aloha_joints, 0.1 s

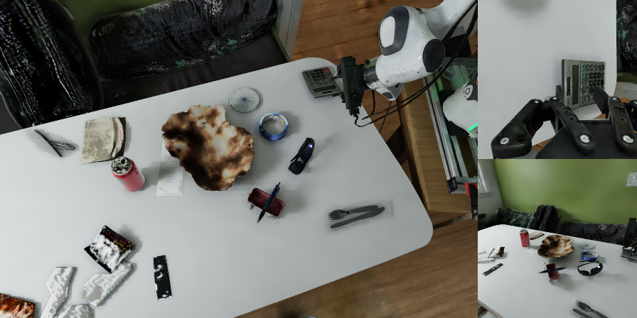R joints -41 10 35 -155 -114 152 -98, 407 -67 86, 39 -40 -83, 23 -83 51, 50. Camera 674 623 881, 3 -46 -89, -100 -7 0
[-0.714, 0.179, 0.608, -2.702, -1.995, 2.648, -1.710, 0.56]

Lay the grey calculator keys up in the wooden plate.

[-0.716, 0.149, 0.611, -2.746, -2.021, 2.640, -1.670, 0.56]
